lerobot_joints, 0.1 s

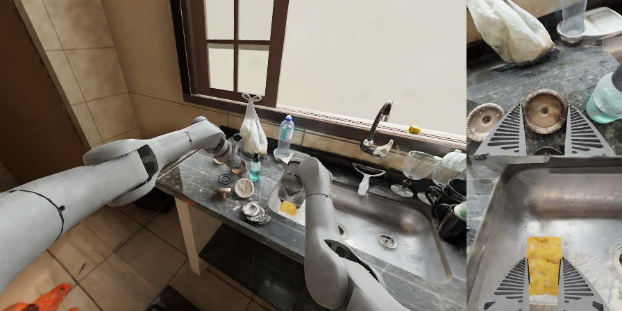R joints -22 16 15 -81 26 -67 -51, 663 -241 -77, 44 -20 -88, -48 -87 -4, 60. L joints -20 10 73 -46 -43 44 -12, 800 -2 33, 57 -29 -76, -67 -70 -24, 82. Base. Camera 51 23 583, 84 0 -55, 0 -100 0
{"right_j1.pos": -22.5, "right_j2.pos": 15.7, "right_j3.pos": 14.6, "right_j4.pos": -80.7, "right_j5.pos": 25.8, "right_j6.pos": -67.3, "right_j7.pos": -50.9, "right_grip.pos": 50, "left_j1.pos": -19.6, "left_j2.pos": 10.4, "left_j3.pos": 73.2, "left_j4.pos": -45.7, "left_j5.pos": -43.4, "left_j6.pos": 43.6, "left_j7.pos": -12.4, "left_grip.pos": 68, "forward.pos": 0.0, "left.pos": 0.0, "turn_left.pos": 0.0}

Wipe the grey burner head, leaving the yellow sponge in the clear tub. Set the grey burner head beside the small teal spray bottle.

{"right_j1.pos": -22.5, "right_j2.pos": 15.7, "right_j3.pos": 14.6, "right_j4.pos": -80.7, "right_j5.pos": 25.8, "right_j6.pos": -67.3, "right_j7.pos": -50.9, "right_grip.pos": 42, "left_j1.pos": -19.7, "left_j2.pos": 9.9, "left_j3.pos": 73.3, "left_j4.pos": -44.6, "left_j5.pos": -43.2, "left_j6.pos": 43.0, "left_j7.pos": -12.9, "left_grip.pos": 60, "forward.pos": -0.1, "left.pos": 0.3, "turn_left.pos": 0.0}
